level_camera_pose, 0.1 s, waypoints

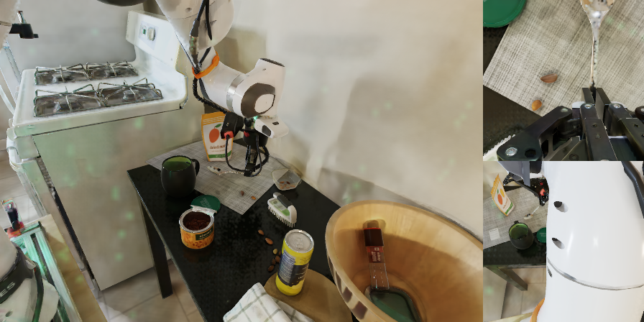R 42 478 676, -13 99 0, 8 1 100, 10. Camera 537, 2 54 84, 100 -5 0
R510619419487599500508501600010

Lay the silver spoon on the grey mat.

R512626421487599501508501600000
